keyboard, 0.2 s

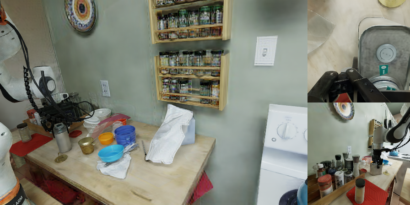R -516 445 831, 1 100 -3, -87 -1 -49, 61. Camera 524, -3 35 94, 100 8 0

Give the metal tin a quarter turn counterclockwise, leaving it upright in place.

> x40
